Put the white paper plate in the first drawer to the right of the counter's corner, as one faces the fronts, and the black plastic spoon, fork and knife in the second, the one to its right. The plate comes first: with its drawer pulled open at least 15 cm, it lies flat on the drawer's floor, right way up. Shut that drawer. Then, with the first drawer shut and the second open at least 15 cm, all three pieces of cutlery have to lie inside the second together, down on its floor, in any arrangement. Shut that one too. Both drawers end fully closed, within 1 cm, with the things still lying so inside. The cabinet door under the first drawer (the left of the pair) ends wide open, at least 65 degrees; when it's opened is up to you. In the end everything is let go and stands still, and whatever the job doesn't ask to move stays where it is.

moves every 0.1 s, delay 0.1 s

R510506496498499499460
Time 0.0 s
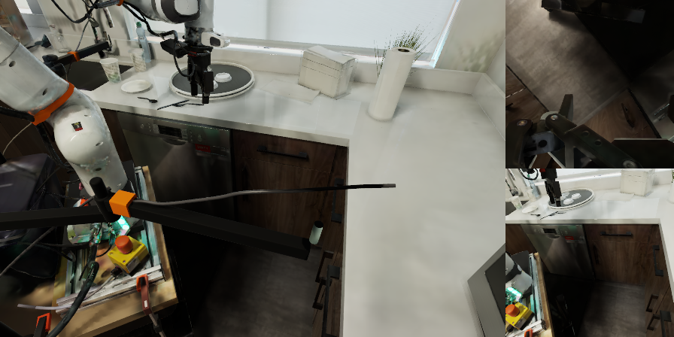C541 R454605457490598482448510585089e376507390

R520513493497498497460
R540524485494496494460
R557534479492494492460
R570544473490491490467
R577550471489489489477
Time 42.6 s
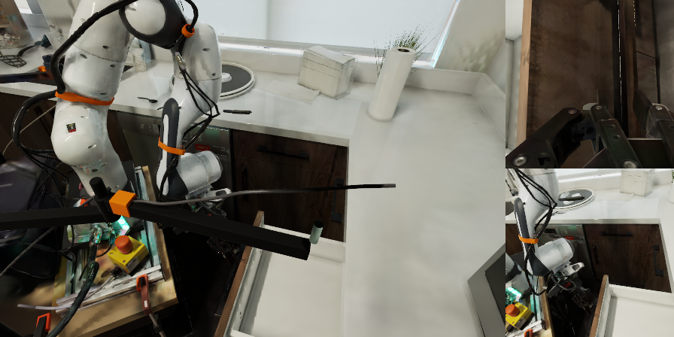C541 R484682356547556432439576520031e445527411

R491468561499504501500
R501461581500507502500
R508458591500509502500
R517459592499511503500
R525463589497513503500
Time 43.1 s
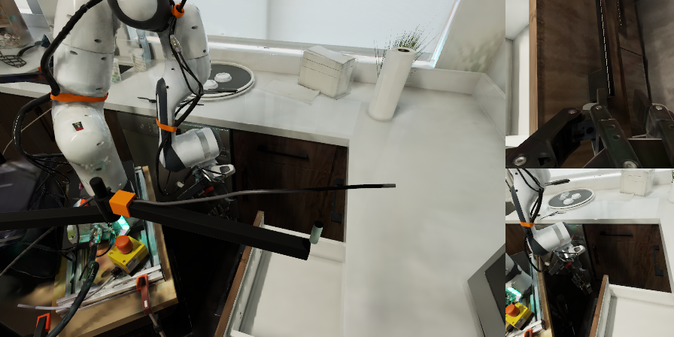C541 R483673384537558427440575529031e435521416

R526467585497513503500
R524472585497514503500
R514474585500514503500
R505476587502514502500
R493477588505513502500
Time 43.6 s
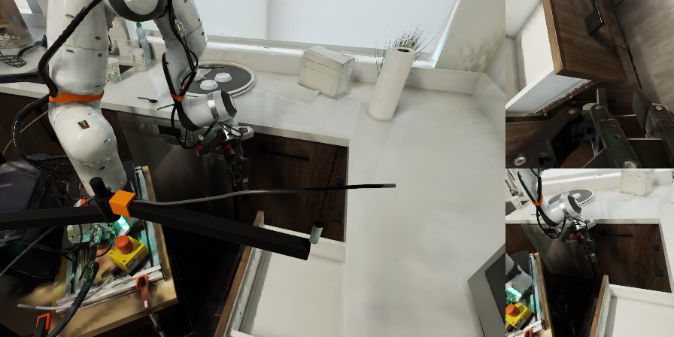C541 R490661418522561424446573543031e428520422

R485476588506512501500
R477474586508511501500
R472473585510511501500
R467471583512511500500
R463469582513511499500
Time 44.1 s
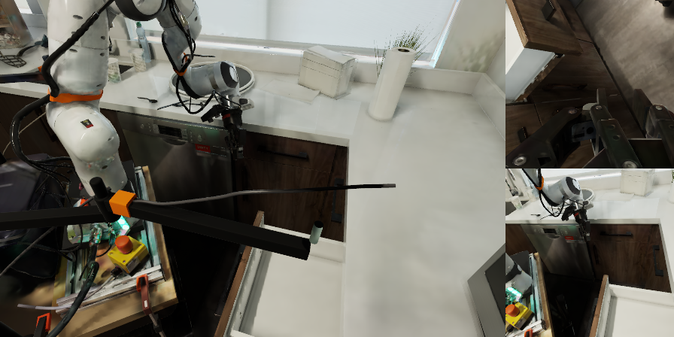C541 R483653452511573433454564562031e425520426

R458466579514511499500
R454464578514511499500
R451463576515511499500
R449464574516511499500
R448465573516512499500
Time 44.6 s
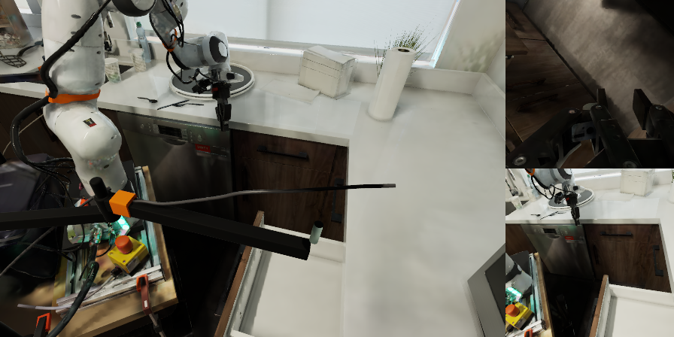C541 R468643483505587451465548580031e419518427

R447468574517512499500
R448472576518512500500
R447476577519512500500
R447482578519512501500
R447486579519512502500
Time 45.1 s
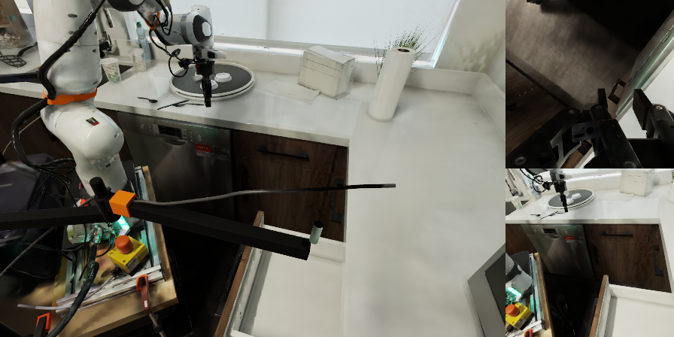C541 R449632513500596474478526594031e413516428

R447496576518512503500
R449505575517512503500
R457522562513510504500
R464535550510508504500
R475541532506505504500
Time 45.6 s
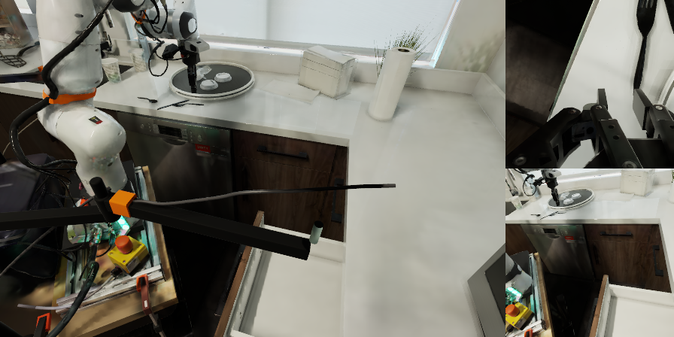C541 R433633538496600497491503600031e412518432

R482541520503503504500
R488529511500502503500
R491516506
R493506504
R493501503
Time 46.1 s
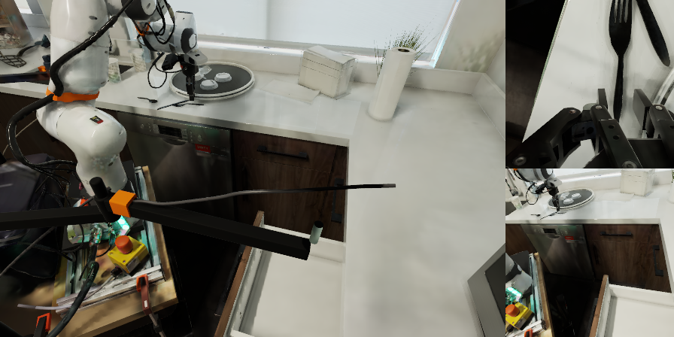C541 R430643542493600500494500600031e414522438

R493500502
R493501501
R494502500
R497502499
R499502498
